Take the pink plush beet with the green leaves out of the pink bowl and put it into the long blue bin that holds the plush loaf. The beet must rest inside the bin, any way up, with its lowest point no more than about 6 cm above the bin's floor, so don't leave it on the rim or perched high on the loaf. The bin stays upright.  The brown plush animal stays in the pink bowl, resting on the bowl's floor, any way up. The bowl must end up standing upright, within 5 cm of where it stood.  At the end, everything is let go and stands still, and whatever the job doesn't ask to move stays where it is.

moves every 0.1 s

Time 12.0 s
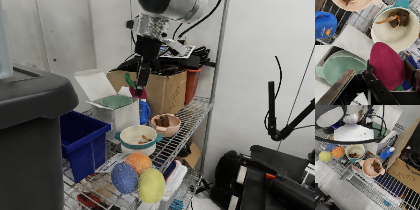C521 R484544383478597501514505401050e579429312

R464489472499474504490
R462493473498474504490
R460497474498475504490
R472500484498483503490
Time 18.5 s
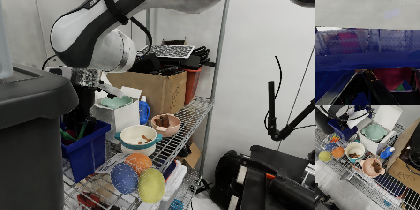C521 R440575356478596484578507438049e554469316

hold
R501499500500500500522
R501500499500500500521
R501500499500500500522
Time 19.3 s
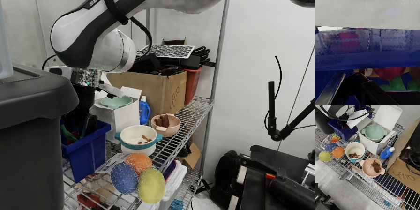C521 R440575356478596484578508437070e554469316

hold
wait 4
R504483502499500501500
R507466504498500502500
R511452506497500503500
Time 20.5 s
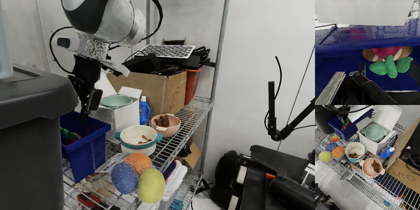C521 R443556362472595484575512435070e561456318

R530445499493497503500
R525461495494496502500
R519476491495496501500
R512489488496496500500
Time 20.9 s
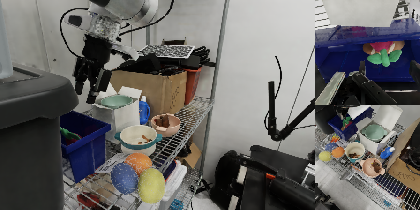C521 R448545365470594483574512434070e567448319

R507496487496496500500
R505497489496496500500
R504495492496496501500
R504494494497497501500
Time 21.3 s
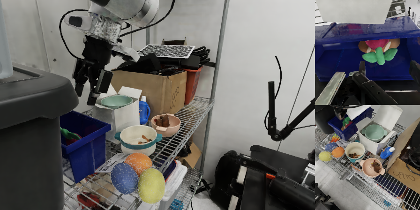C521 R449545362470593480576510436070e567447319

R503494497
R503495499
R502498499
hold
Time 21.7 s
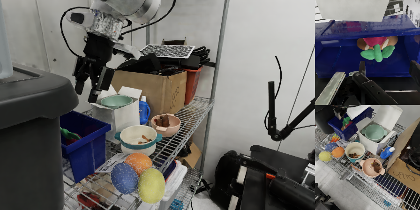C521 R450544362470593478577510437070e568446319

hold
hold
hold
R498500501
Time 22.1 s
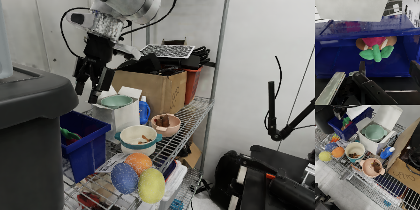C521 R450544361470593478577509437070e568446319

R498500501
R498500501
R498500502
R498500502
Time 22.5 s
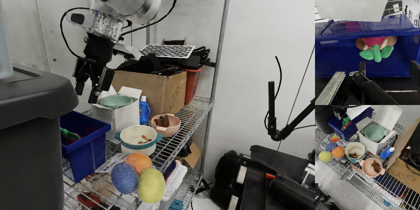C521 R450544361470593478577509437070e568446319

R498500502
R498500502
R498500502
R498500501
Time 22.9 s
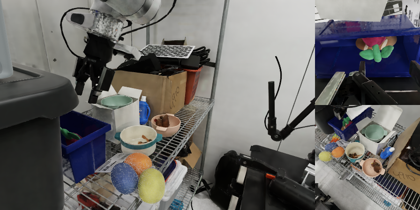C521 R450544361470593478577509437070e568446319

R498500502
R498500501
R498500501
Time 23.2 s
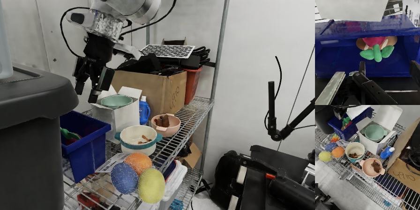C521 R450544361470593478577510437070e568446319

hold
hold
hold
hold
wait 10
done
